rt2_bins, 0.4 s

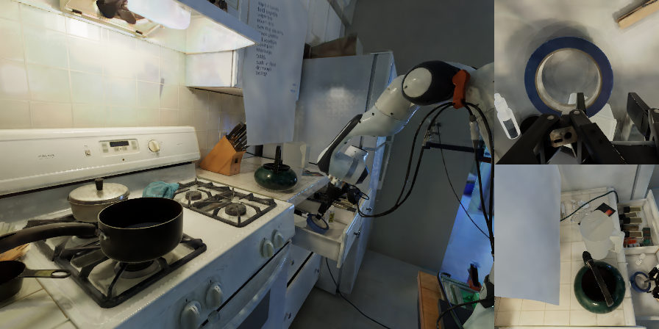R 514 -382 109, 33 -1 -95, 0 100 -1, 46. Camera 259 671 544, 53 -82 -22, -83 -55 8

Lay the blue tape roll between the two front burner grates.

0 127 128 128 128 128 128 122
